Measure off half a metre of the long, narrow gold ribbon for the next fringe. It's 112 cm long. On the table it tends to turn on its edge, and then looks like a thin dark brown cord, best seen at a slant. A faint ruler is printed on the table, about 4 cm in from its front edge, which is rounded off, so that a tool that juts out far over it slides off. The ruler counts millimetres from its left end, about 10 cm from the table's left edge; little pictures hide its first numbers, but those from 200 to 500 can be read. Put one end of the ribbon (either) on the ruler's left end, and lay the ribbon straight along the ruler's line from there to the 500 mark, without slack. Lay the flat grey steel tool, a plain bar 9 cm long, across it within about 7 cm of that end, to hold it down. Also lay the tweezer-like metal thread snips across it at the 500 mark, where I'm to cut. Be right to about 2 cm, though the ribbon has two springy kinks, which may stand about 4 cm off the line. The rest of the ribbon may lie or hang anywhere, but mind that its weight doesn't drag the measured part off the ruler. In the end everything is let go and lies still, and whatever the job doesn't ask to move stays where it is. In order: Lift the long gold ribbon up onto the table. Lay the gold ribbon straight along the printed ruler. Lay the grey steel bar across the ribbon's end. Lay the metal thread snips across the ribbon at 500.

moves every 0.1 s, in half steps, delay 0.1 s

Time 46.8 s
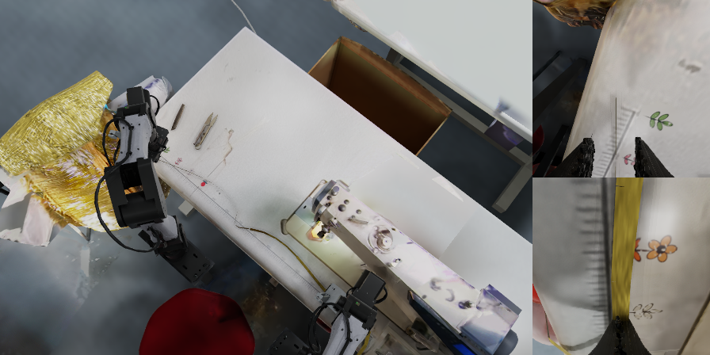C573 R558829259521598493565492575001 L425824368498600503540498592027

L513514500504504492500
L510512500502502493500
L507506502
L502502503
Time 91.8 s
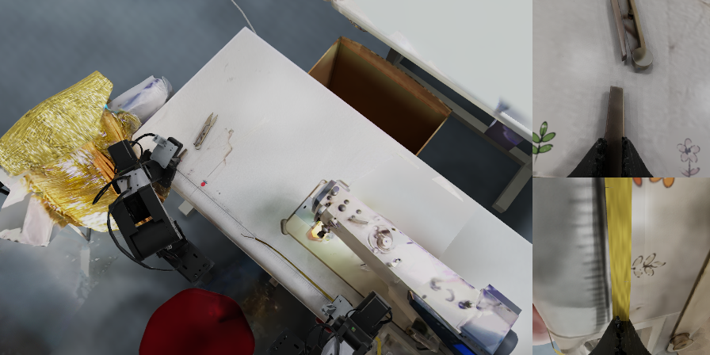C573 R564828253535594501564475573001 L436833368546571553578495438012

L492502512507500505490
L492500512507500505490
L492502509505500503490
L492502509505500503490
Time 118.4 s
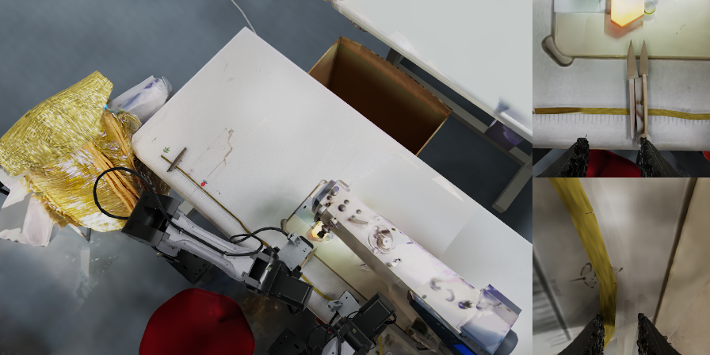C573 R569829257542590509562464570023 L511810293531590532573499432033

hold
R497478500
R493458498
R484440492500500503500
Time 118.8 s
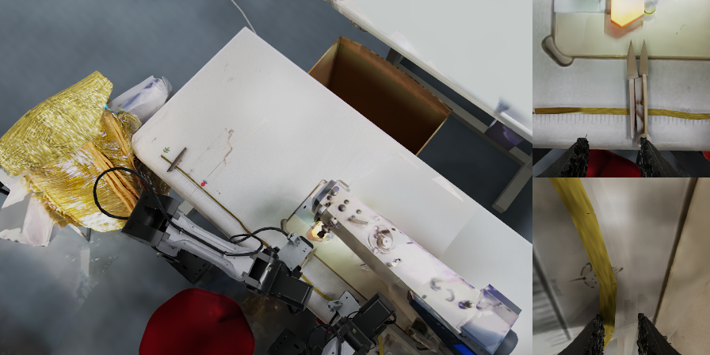C573 R569827257543590510561463570023 L511810293531590532573499432033

R477426490498500504500
R460424478491498515500
R443428466486498524500
R450452466486500521500
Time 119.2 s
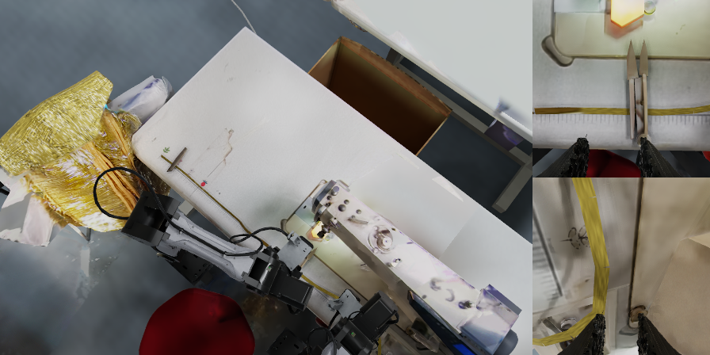C573 R568815257542590510560464571023 L511810293531590532573499432033

R456480471489500519500
R466500476491502515500
R475500484496502511500
R483496491498502507500
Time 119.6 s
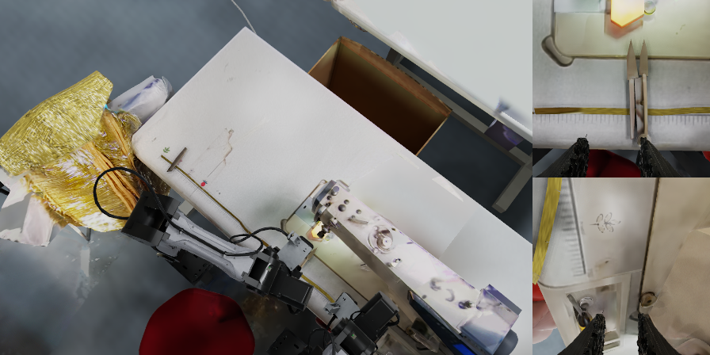C573 R564813254537593506562471573023 L511810293531590532573499432033

R485494494
R489492499
R494492499
R498496501
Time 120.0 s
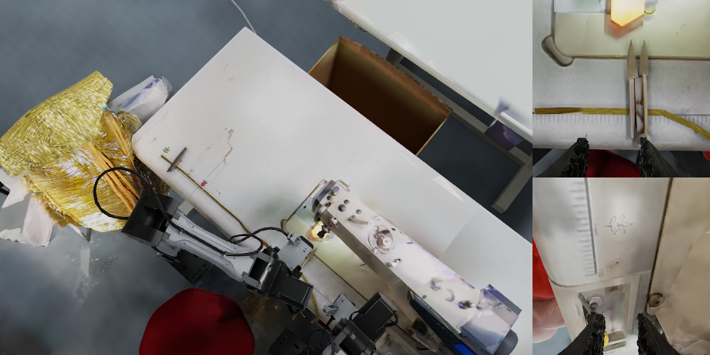C573 R563813253536593505563472573023 L511810293531590532573499432033

hold
hold
hold
hold
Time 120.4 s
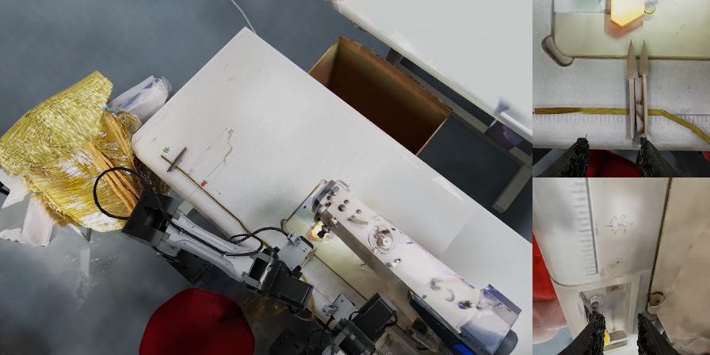C573 R563813253536593505563472572023 L511810293531590532573499432033

hold
hold
hold
hold
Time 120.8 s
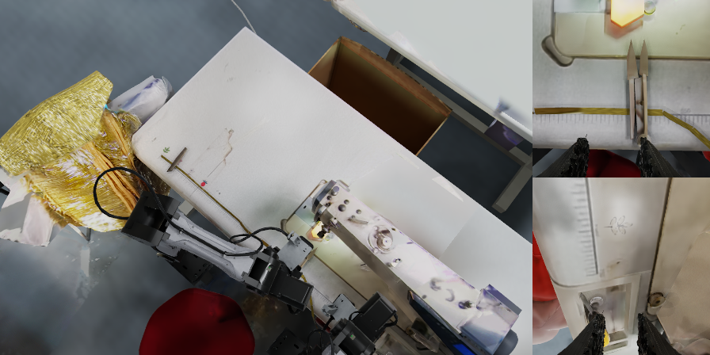C573 R562813253535593505563472572023 L511810293531590532573499432033

hold
hold
hold
hold
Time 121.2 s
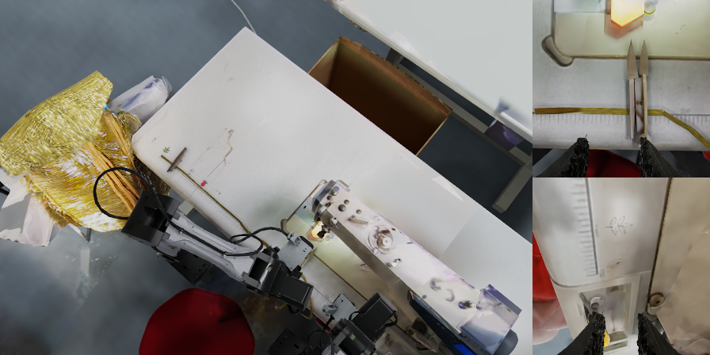C573 R562813253535593505563472572023 L511810293531590532573499432033

hold
hold
hold
hold
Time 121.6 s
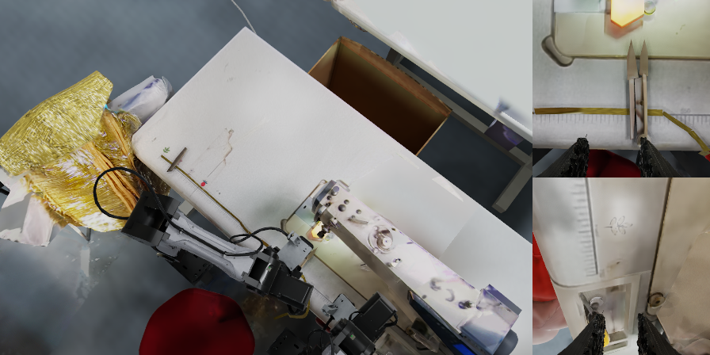C573 R562813253535593505563472572023 L511810293531590532573499432033

hold
hold
hold
hold
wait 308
done
